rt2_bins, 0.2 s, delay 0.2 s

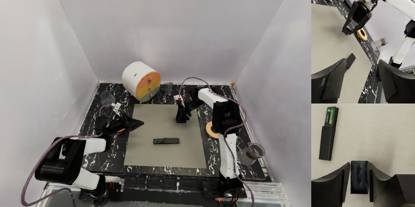R 385 -115 71, -24 82 -53, 96 12 -25, 33. L 301 109 180, 49 -87 1, -53 -29 80, 60. Camera -81 8 817, 62 2 -78, -1 -100 -3

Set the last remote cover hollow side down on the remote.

0 125 135 134 139 148 111 204 132 120 127 112 148 142 82
